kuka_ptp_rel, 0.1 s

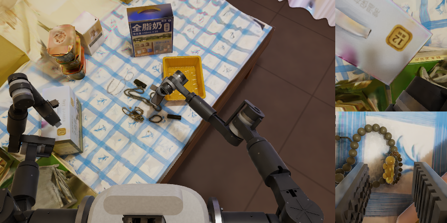R joints -29 100 31 -40 34 64 -15, 681 8 67, 42 16 -89, 81 -51 29, 28. L joints 25 76 -66 -107 -69 151 -20, 419 425 324, 0 1 -100, -70 -71 0, 80. Camera -31 -48 1345, 43 1 -90, 1 -100 0

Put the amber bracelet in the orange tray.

R: PTP_REL {A1 -0.01, A2 0.16, A3 0.06, A4 0.62, A5 -0.02, A6 -0.38, A7 -0.26}
R: GRIP(27.3)
